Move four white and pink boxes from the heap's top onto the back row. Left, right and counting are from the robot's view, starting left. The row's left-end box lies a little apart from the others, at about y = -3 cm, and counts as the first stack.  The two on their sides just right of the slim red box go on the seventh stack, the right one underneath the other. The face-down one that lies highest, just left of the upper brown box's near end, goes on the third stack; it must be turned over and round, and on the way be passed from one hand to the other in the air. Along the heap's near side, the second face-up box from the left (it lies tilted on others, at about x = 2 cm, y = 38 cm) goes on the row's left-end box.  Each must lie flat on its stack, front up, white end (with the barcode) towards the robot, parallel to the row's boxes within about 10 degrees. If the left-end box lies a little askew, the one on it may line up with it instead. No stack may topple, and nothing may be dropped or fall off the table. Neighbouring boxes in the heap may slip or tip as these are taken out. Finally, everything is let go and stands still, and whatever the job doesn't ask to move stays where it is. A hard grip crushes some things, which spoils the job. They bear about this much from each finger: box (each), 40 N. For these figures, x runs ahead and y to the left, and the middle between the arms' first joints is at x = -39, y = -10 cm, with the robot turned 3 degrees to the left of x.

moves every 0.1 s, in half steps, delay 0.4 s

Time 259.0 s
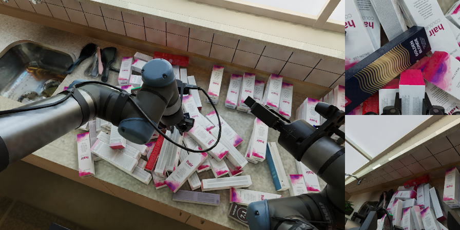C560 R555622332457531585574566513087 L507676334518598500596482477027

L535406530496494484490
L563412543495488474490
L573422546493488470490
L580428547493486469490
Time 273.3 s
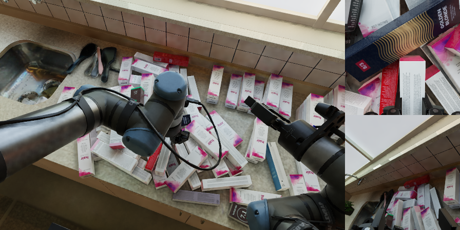C560 R555622332456530585573567514070 L498677326499600499597501476026

L580430547501484461490
L578430548501484461490
L580432547501484463490
L580432547501486463490
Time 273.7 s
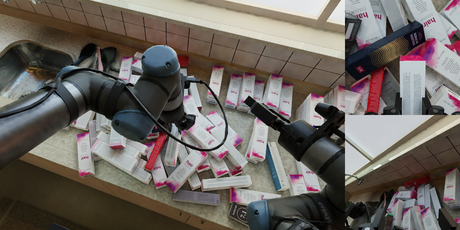C560 R555622332456530585573567514070 L507661330516599500597484482026

L580430547501486461490
L578430548499486462490
L578430548499484462490
L578430550499484462490
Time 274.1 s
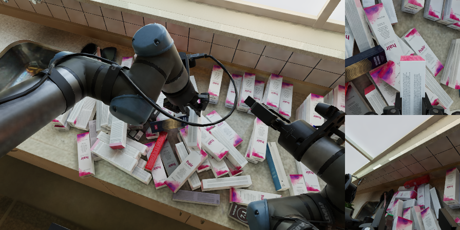C560 R555622332456530585573567514070 L519650337537593503593464490026

L578430548501484461490
L578430548501484461490
L550456531500490477490
L522482513500496489490
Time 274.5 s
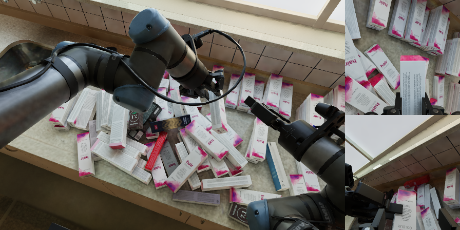C560 R555622332456530585573567514070 L535635347559580508580440500026

hold
hold
hold
hold
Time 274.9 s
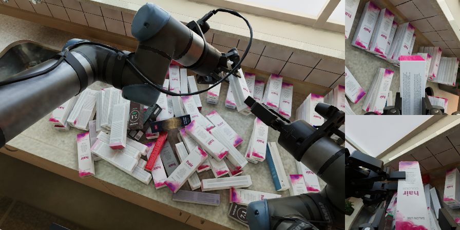C560 R555622332456530585573567514070 L547625354573567514567426506026

L510488503
L518474504
L522470502
L516478503
L509488501
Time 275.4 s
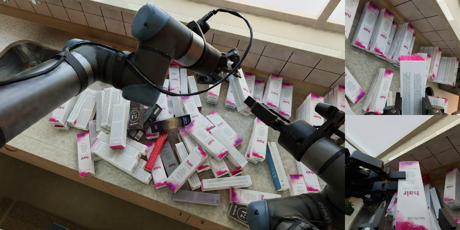C560 R555622332456530585573567514070 L547625354573567514567426505026

L507492502
L504498500
hold
hold
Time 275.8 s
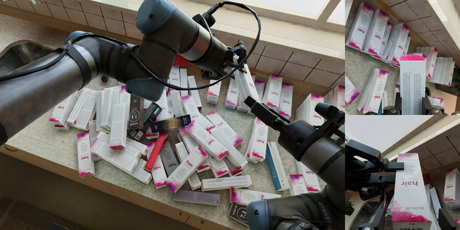C560 R555622332456530585573567514070 L550621354573567514567426505026

hold
hold
R500500500500500500460
R501498497500500500460
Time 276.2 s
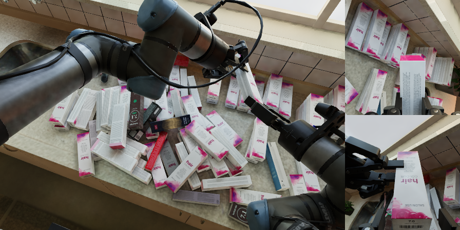C560 R555622332456530585573567514070 L551620354573567514567426505026

R501498497500500500460
R501500497500500500460
R499500498500500500460
R499498498500500500460
R500500500500500500460
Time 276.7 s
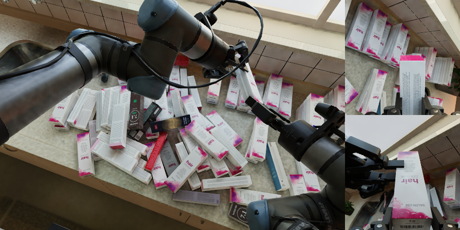C560 R555622332456530585573567514048 L551620354573567514567426505025

L497498499500500500537
L497496499500500500537
L497496499500500500537
L497498499500500500528
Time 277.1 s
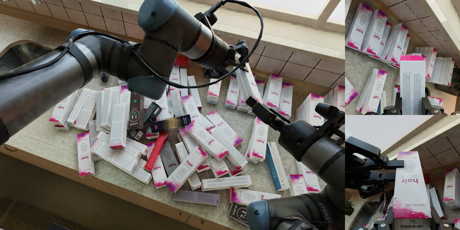C560 R555622332457530585573567514045 L551620354573567514567426506026

L498498501500500500515
hold
hold
hold
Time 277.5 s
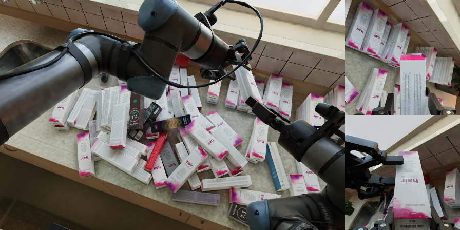C560 R555622332456530585573567514045 L551620354573567514567426506054

R513508506500504496490
R548530520501514485490
R599562538501526468490
R648590543499536451490
R682606537497542439490
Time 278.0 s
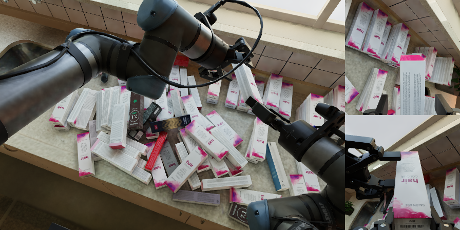C560 R555622332456530585573567514045 L550620354573567514567426506063

R699610519490544433490
R699606502486542433490
R680592484481536439490
R645572476484528451490
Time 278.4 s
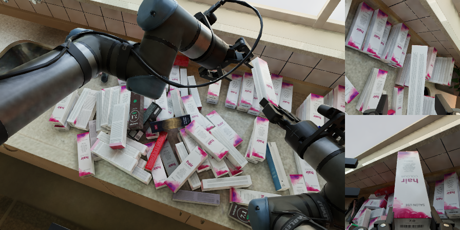C560 R574634338479537590587549500045 L550620354573567514567426506063

R592544478488518468490
R543520488494508485490
R511504496
hold
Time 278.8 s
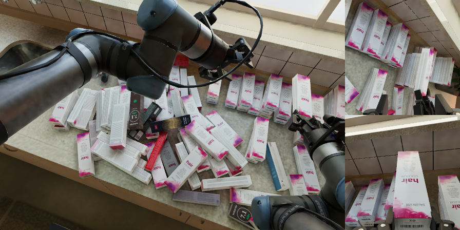C560 R608652339518546587596510475045 L550620354573567514567426506063

hold
hold
R511506500
R522512500
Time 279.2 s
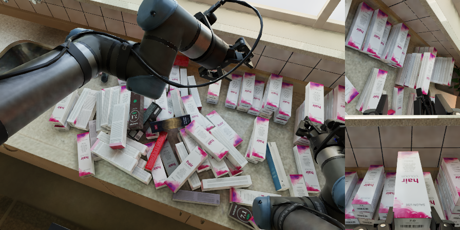C560 R617656337528547584595499469045 L550620354573567514567426506063

R530516500
R528514500
R526512501
R524516502
R523520500
R519520499
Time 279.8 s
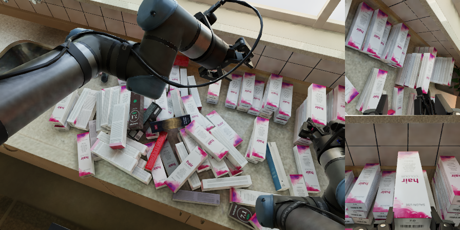C560 R620658336528547584595499469045 L550620354573567514567426506063

R513518500
R506518500
R503516501
R501510502
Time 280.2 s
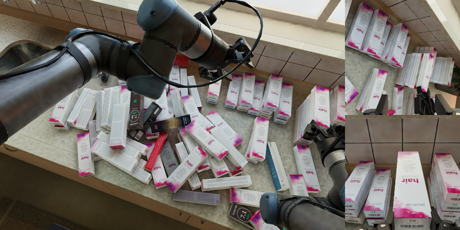C560 R625661336528547584595499469045 L550620354573567514567426506063

R501502502501500502514
R500500500501500502513
R496490489501500502513
R492482478500500500506
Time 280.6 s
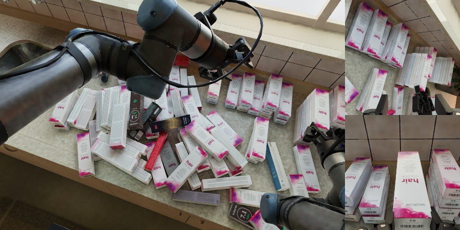C560 R626664336528547584595499469045 L550620354573567514567426506063

R484464457499500503500
R479454444498502507500
R470448454492504520513
R464454473488506532513
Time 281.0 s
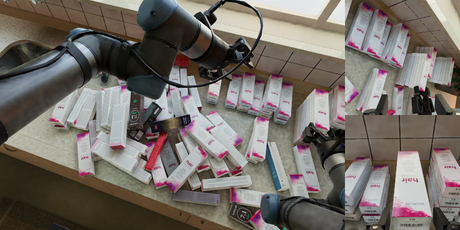C560 R626664335527547584595500469058 L550620354573567514567426506063

R459456498487508539512
R457458510487510539500
R456458519486510537500
R454458519485508540500
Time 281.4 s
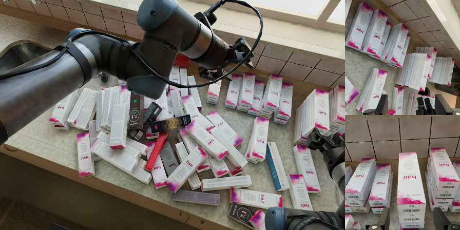C560 R622657326525552582594506467065 L550620354573567514567426506063

R454458519487508539500
R454458519487508539500
R456460519486508537500
R454458519485508540500
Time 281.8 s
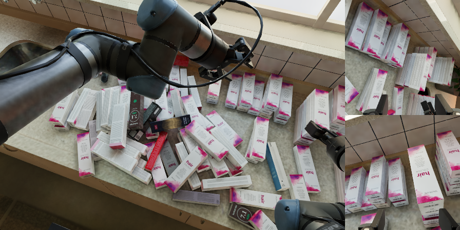C560 R614650327515564575588525461071 L550620354573567514567426506063

R456458519485510540500
R456458519485510540500
R456458519486510537500
R456458519487508539500
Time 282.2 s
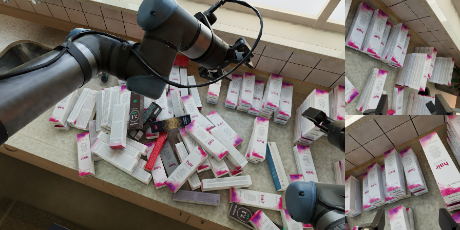C560 R606643331502573568578542453071 L550620354573567514567426506063

R456460519485508540500
R456462521485508540500
R456460521484510538500
R456460519484510538500
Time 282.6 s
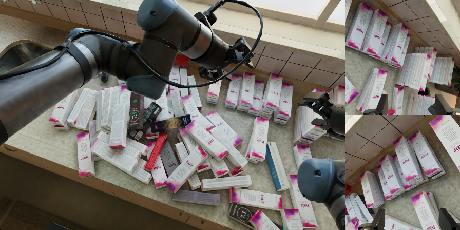C560 R598636334487578561563554444071 L550620354573567514567426506063

R456460519485508540500
R454462519485508540500
R455462521485508540500
R454460519484510538500
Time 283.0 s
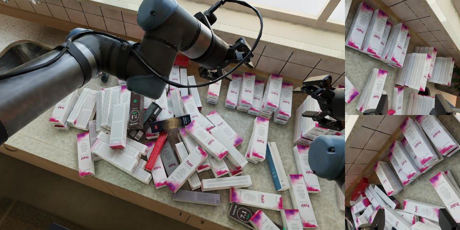C560 R590629337471578555545562436071 L550620354573567514567426506063

R456460521484510538500
R456460519484510538500
R456460521485508540500
R456460519485508540500
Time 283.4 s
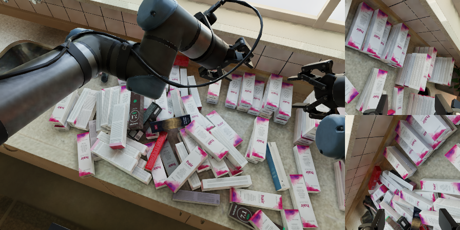C560 R581622341455574550526564428071 L550620354573567514567426506063

R456458521485508540500
R456458521485508540500
R456458521487508539500
R456460521484510538500
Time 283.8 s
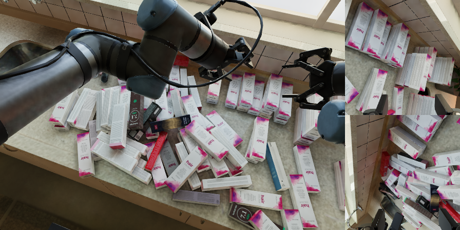C560 R573614344440566546506561421071 L550620354573567514567426506063

R471474513489506523500
R486488507495502510500
hold
hold
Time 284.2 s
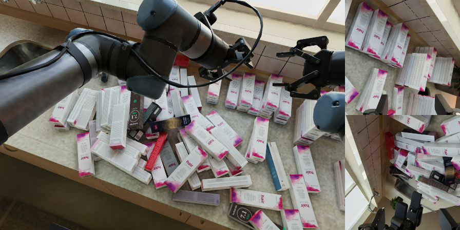C560 R565607347428553544488552416071 L550620354573567514567426506063

hold
hold
L487506505501498504500
L447528518502498512500
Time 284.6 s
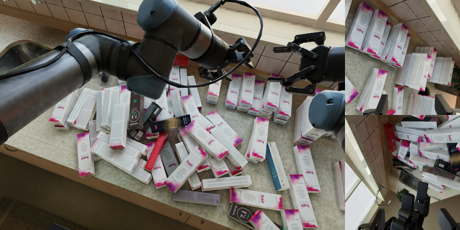C560 R563605348425549544482549414071 L550620354573567514567426506063

L390560531502496523500
L331590533500496534500
L288608521496496542500
L258618498492502548500
L245620469486506548500
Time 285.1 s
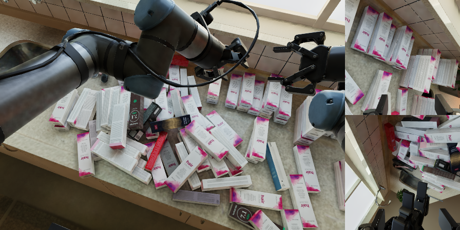C560 R563605349425549544482549414071 L545622356570570515570429506063

L248614436480512544500
L268602410475516537500
L300584393473518529500
L339566394474518522500
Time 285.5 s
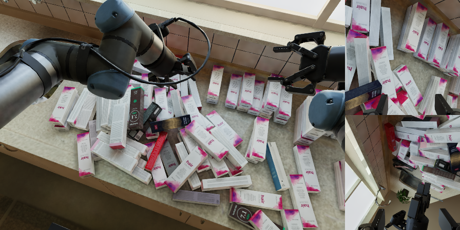C560 R563605349425549544482549414071 L506642359549586513586450508063

L382546407478514515500
L430528439484510508500
L472512470493504503500
L493504492
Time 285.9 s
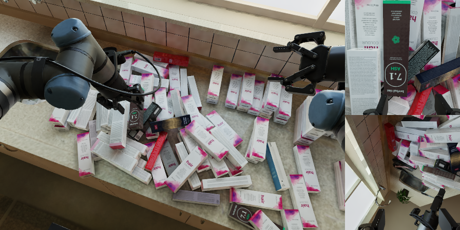C560 R563605349425549544482549414071 L466659343529596496596471505063

hold
hold
hold
hold
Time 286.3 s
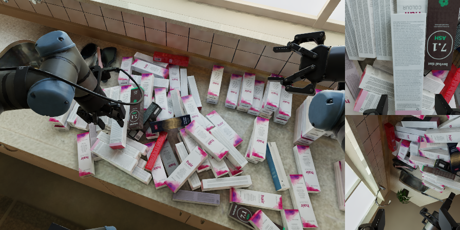C560 R563605349425549544482549414071 L454664333523596486597477502063

L504514499
L504524499
L506534498497500499500
L503522497
L505524496
L507526495
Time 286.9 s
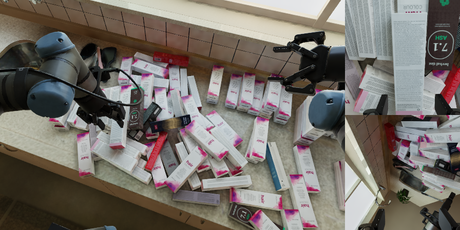C560 R563605349425549544482549414071 L454665333523596486597477502063

L509534495
L507524495
L505518496
L506514498
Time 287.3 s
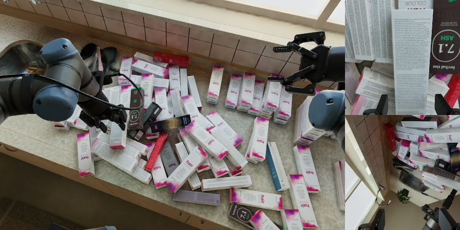C560 R563605349425549544482549414071 L454669333524596485597476502063

L506514498
L504510499
L501506497500500500460
L501504497500500500460
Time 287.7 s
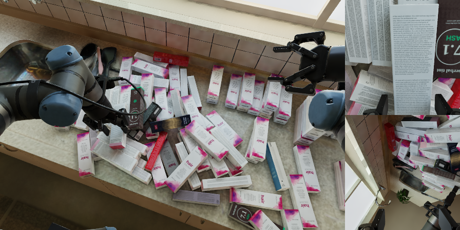C560 R563605349425549544482549414071 L455673332524596485597476502063

L502502499500500500460
L500500500500500500460
L500486500500500500460
L500472500500500500460
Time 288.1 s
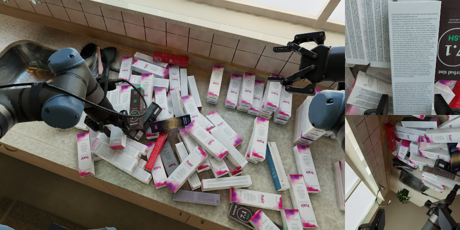C560 R563605349425549544482549414071 L456675332524596485597476502053

L503440503500500500460
L508420505
L536400516
L561398526
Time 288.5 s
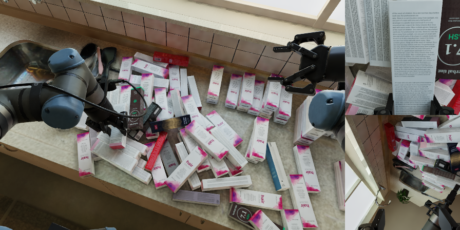C560 R563605349425549544482549414071 L456674331524596485597476502044

L551434522
L522474509
hold
hold
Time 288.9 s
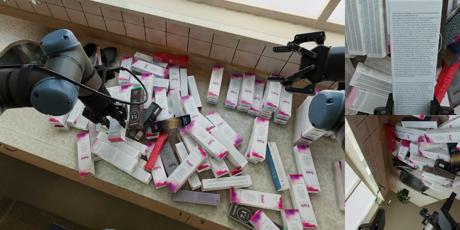C560 R563605349425549544482549414071 L459660333524596485597476502044

hold
L505500507503502497490
L522500524510510492490
L547500551518522485490
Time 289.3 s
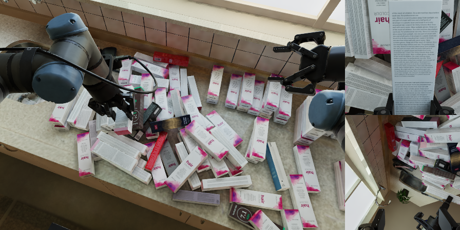C560 R563605349425549544482549414071 L464654335524596485597476502044

L575498575528534479490
L600492595539544473490
L620486605549554467490
L641478610557564464490
L656468604563570462490
